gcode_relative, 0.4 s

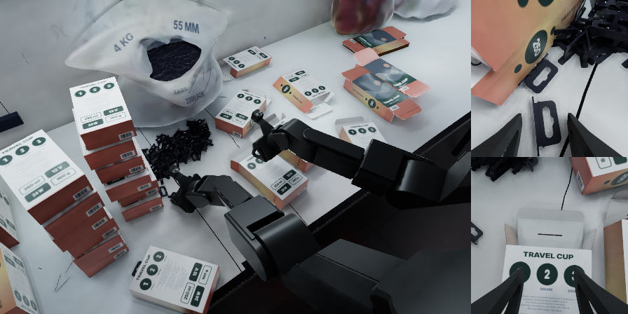R 580 -45 100, 56 11 -82, 17 -99 -1, 49. L 636 229 13, 67 34 -66, 46 -89 0, 45. Camera 77 399 832, 54 -37 -75, -58 -82 -1

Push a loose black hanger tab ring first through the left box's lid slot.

T1 G91 G1 X43.0 Y-0.3 Z-43.9 A-0.6 B-0.9 C-3.6 S35.7
T2 G91 G1 X-1.0 Y-1.8 Z1.5 A0.4 B-0.3 C0.5 S20.4
